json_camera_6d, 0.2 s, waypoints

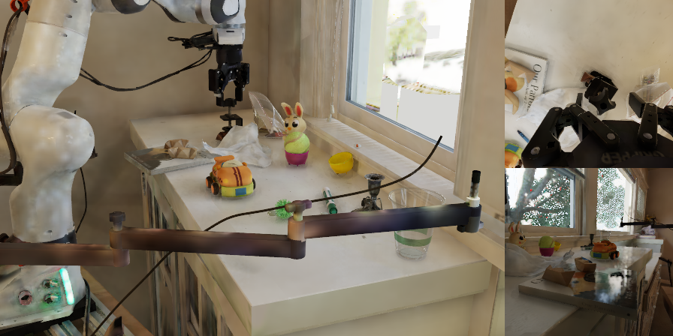R -63 -182 1725, -1 94 34, 64 -26 73, 76. Camera 515, 0 -94 -33
{"arm": {"position": [-0.063, -0.182, 1.725], "rotation": [-0.772, -0.225, 0.594, 0.635, -0.257, 0.728], "gripper": 0.076}}

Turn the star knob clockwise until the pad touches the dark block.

{"arm": {"position": [-0.059, -0.181, 1.721], "rotation": [-0.991, -0.049, 0.125, 0.134, -0.330, 0.934], "gripper": 0.076}}
